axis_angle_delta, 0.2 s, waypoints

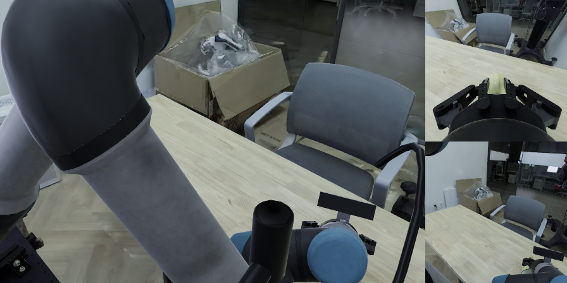R 605 -341 122, 75 28 -60, 35 -94 0, 37. Camera 37 -528 689, 61 58 -54, 69 -73 0

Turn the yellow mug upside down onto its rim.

position: 0.3 0.1 0.1; rotation: -0.37 0.93 0.00 11.0; gripper: 4.5
